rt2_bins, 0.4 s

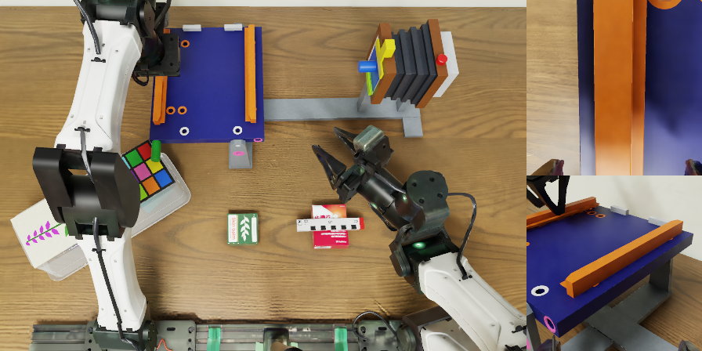R 316 -84 211, 74 66 -9, 67 -74 0, 44. L 488 222 165, 28 1 -96, 2 -100 0, 44. Camera 22 31 890, 33 -1 -94, 0 -100 1

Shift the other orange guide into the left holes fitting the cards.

0 128 128 128 128 128 128 136 128 128 127 128 128 128 137
